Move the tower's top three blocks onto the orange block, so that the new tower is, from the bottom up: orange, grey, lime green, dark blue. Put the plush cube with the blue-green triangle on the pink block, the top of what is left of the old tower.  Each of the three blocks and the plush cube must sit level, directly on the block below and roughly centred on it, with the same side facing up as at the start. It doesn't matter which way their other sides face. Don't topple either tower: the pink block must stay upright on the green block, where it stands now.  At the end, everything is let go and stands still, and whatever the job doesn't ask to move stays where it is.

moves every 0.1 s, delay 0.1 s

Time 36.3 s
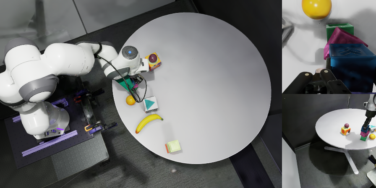C574 R487824361500600500424500565055e408682318

R514477486500500500460
R518473474500502500490
R518473466500503501490
R518475460500504502490
R518478459500505503490
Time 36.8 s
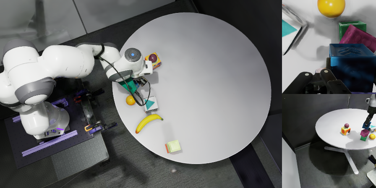C574 R494818353503600500426502567055e407681316

R518479459500506503490
R513484471500505503490
R513485471501506503490
R514485469501506503490
R517484464501507503490
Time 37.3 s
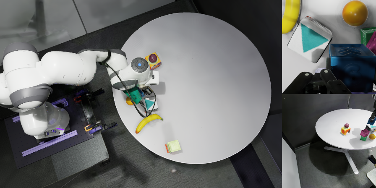C574 R502814340503600499432503573055e407681313

R514486471501506503490
R515487471501507503490
R516488470502507504490
R519489465502508504490
R516491473502507504490
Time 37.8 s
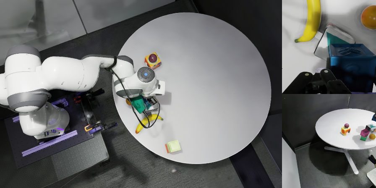C574 R508810327503600498439503579055e408681311

R518493472502507504490
R519495472502508504490
R522495468503509504490
R519496475503508503490
R520496473503508503490
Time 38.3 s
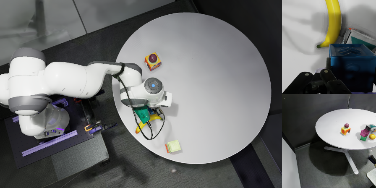C574 R516807313503600497447504585055e411682308

R521496472503508504490
R523495468503509504490
R519497475503507504490
R521497474503507503490
R522498472504508503490
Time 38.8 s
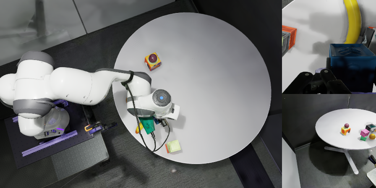C574 R523805301503600497456504590055e415684307

R524497468504509503490
R520498475504507503490
R521499473504506503490
R522500473504506503490
R525499468504506503490
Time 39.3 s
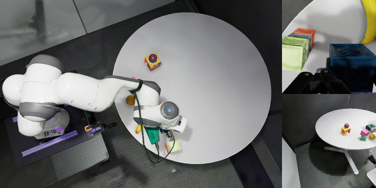C574 R530804289503600497465504593055e421687305

R521500475504505503490
R522502474504504503490
R522503475504503503490
R522503476504503503490
R521503478504503503490
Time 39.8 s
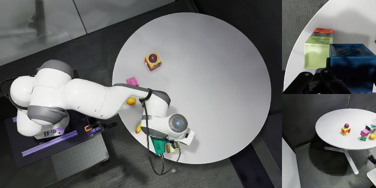C574 R537803276502600496471504595055e427691302

R517503484504502503490
R514506489504501503490
R512508493505500502490
R510509496505500502490
R508508497505500502490
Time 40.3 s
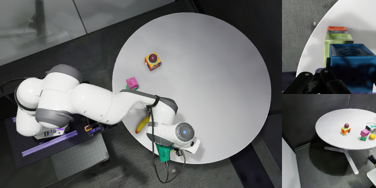C574 R541804270502600496473504596055e432694300

R507508497504500502490
R507507497504499502490
R507507497505499502490
R507506498505499502490
R505505500505500502490
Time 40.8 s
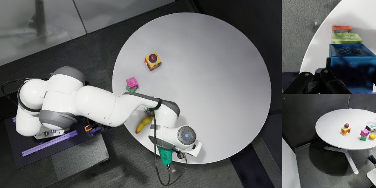C574 R543806267502600496472504596054e434696299

R504504503505500502490
R502503505505500502490
R502502506505500502490
R501501506505500502490
R501501506505500502490
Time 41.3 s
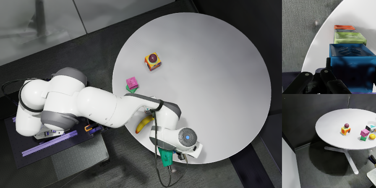C574 R543807267501600497473504596054e435698299

R502502504504499502490
R502502502
R502502502
R501501501
hold
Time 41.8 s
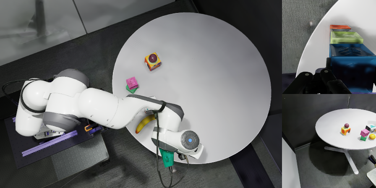C574 R544808267500600500472500596054e436699298

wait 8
R496504500
R494508499
R494512499
R495514499
R497512500
R500509500
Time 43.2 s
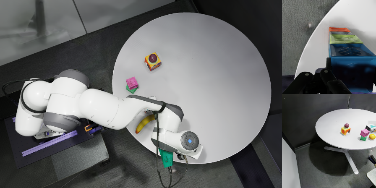C574 R542810267498600501472499596054e436699298

R502507500
R502506500
R502507499
R502510499
R502509499499501498534
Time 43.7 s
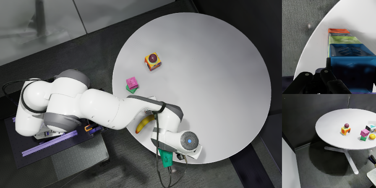C574 R542811268498600501472499596054e437699298

R503507499499501498534
R503492499499501498534
R502478499499501498526
R501466502499501498517
R498456506499501498508
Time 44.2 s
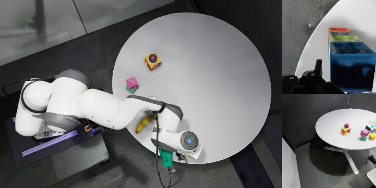C574 R543808267500600500472499596089e435698298

R491460515
R486468523
R479484534
R473497541498502502500
R470504543498502502500
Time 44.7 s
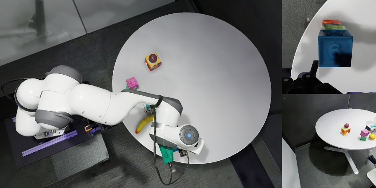C574 R542798276501600503471498596088e430693300

R470509541497503502500
R471512539496503500500
R472514537496503499500
R473517537496503498500
R474518537496503498500
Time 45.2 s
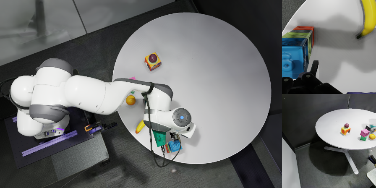C574 R533803293498600503472497596088e425690305

R474519536496503498500
R475520535497503498500
R476520534497502498500
R476520533497502498500
R477521533497503498500
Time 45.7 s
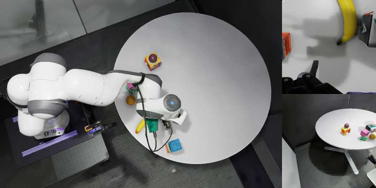C574 R526812308498600503473497596088e423688308

R478523533496503498500
R478523532496503497500
R480525531497502497500
R482525528497502497500
R485524523497502498500
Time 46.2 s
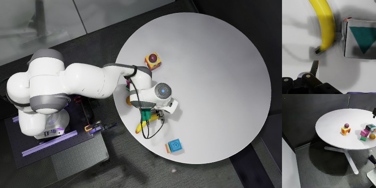C574 R518821322498600502475497597088e423688312

R488522519497502498500
R493515511497502498500
R496515507497502498500
R498514504497502498500
R499514503497501498500
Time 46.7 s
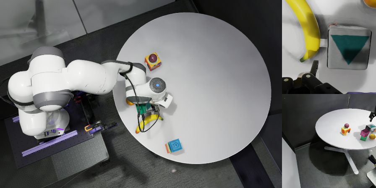C574 R515827327498600502475497597088e424689314

R499514503497501498500
R499513503497501497500
R499513503498501497500
R499512503498501498500
R499512503498501498500
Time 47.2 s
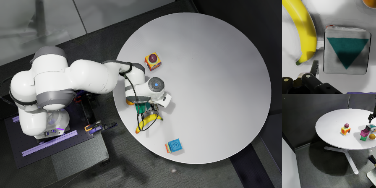C574 R514831329498600502475498597088e425690315

R500509503498502498500
R500506502498502498500
R500504501498502498500
R501503500498501498500
R501503500498501498500
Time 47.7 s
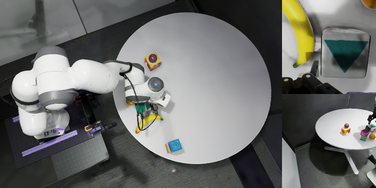C574 R513833330498600502475498597088e426691315

R501503500498501498500
R500502499498501498500
R500502499
R500501498
R500500497
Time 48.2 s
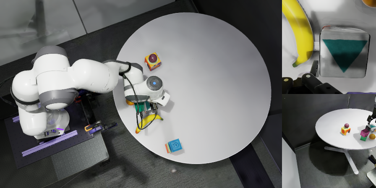C574 R514834330500600501476499597088e426691316

R501499497
R500499498
hold
hold
hold
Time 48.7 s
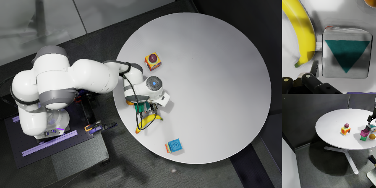C574 R514834330500600500476500597088e427692316

R503504501
R506510501
R506519500
R505527501
R505531501
R506532501
R506527502
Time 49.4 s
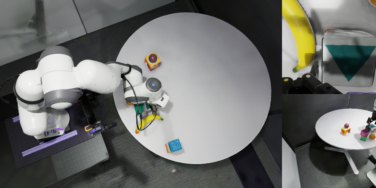C574 R513841329500600499476501597088e430694317

R507522503
R508516504
R508511504
R507507505501500500460
R507505505501500500460
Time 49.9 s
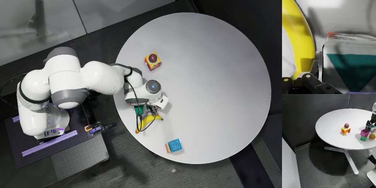C574 R514847329500600499476501597086e434697318

R506503505501500500460
R505503504501500501460
R503505503501500501460
R503504503501500501460
R503490503501500501460
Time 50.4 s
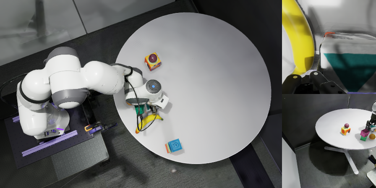C574 R514847329501600499476502597075e434697318

R503475503
R498454505
R492435507
R479424517
R466421525
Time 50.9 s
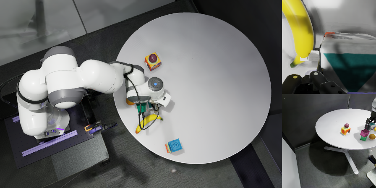C574 R517836332501600500476500597075e429694317

R466441519
R455451524
R449456527
R447462529
R448464530
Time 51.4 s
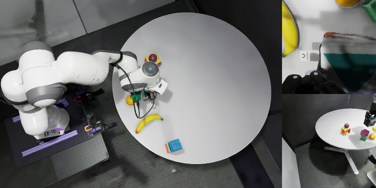C574 R507818344501600500476500597075e415685316

R450467527
R460475515
R462481513
R464485512
R465488513
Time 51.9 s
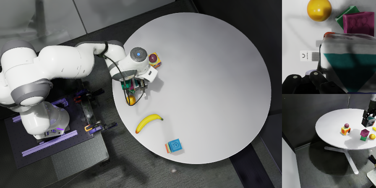C574 R496812355501600501476499597075e405681316

R467488512
R474495506
R479499500
R484503495
R488504494
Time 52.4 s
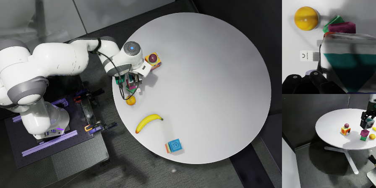C574 R489812360500600500476500597075e402680316

R491505496
R493506497
R494507499
R494508499
R495505499
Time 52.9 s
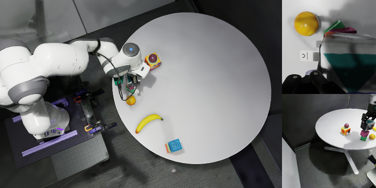C574 R488815360499600500476500597075e403680316

R496502499
R497500498
R497498498
R497498498
R497498498
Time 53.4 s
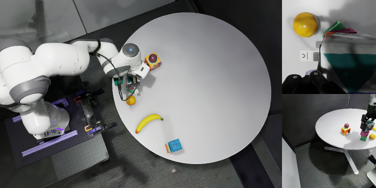C574 R487816360499600500476500597075e403680317

R496498498
R496498498
R497497499
R498496499
R498496499
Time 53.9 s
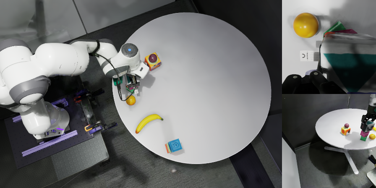C574 R487816360500600499476501597075e403680317

R499497499
R499498499
hold
hold
hold
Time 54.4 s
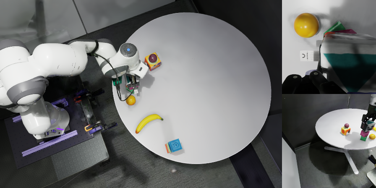C574 R486815359500600500476500597075e402680316

hold
R501505500
R501509500
R501512501
R502514501
R503513502
R504510502
R504508502
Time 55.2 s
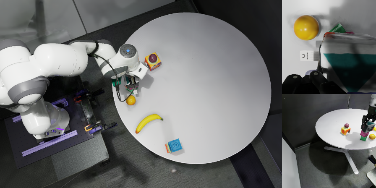C574 R486817359500600499476501597075e402680316

R505506502
R505508502
R505510502
R504509502500500500514
R504507502500500500514
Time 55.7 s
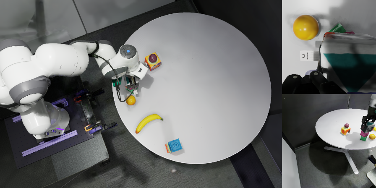C574 R486819359500600500476500597075e403680317

R504501502500500500514
R504495502500500500508
R504488502
R504481502
R503471501
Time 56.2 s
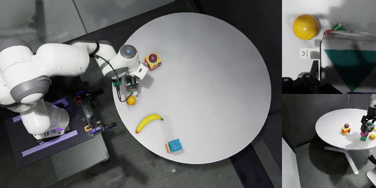C574 R487818360501600500476500597088e402680316

R500463500
R499449499
R498438499
R497430499
R496427499
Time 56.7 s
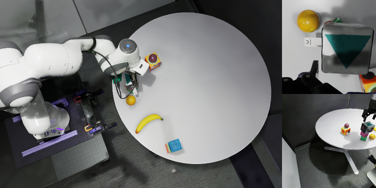C574 R488802360502600500476500597088e395678313

R496447499
R496468500
R496487500
R496498500500500503500
R497500501500500503500
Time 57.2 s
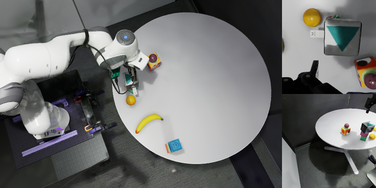C574 R487789359503600500476501597088e387676309

R497500501500500503500
R498500501
R500499502
R501499503
R502499503
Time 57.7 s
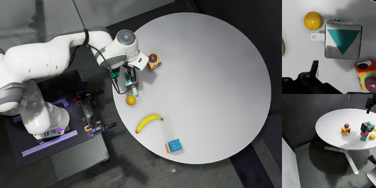C574 R486789359501600499476501597088e387676309

R501500503
R501501502
hold
hold
hold
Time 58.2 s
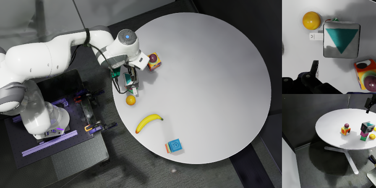C574 R487789360500600500477500597088e388676309

hold
hold
hold
hold
hold
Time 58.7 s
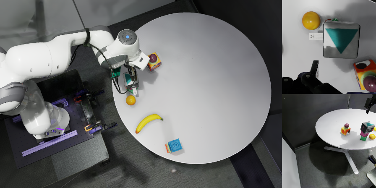C574 R487789360500600500476500597088e388676309

hold
hold
hold
hold
hold
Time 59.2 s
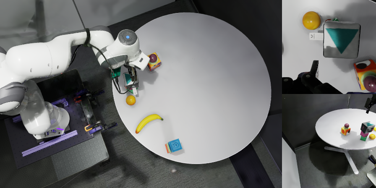C574 R487789359500600500476500597088e388676309

hold
hold
hold
hold
hold
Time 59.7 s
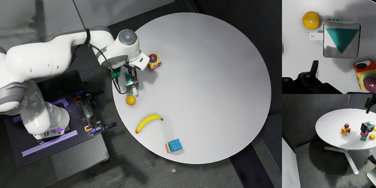C574 R487789359500600500476500597088e388676309

done
